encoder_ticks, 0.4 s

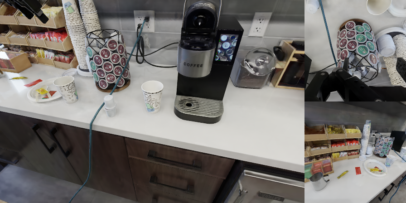R joints -7 -33 -2 -147 0 145 4, 489 -78 378, 50 -5 -86, 23 97 8, 77. Camera 67 -593 473, 75 26 -62, 30 -95 -3
1968,1670,2021,380,2050,3698,2097,77

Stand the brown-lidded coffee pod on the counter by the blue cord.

1606,1733,2435,325,1802,3991,2552,67
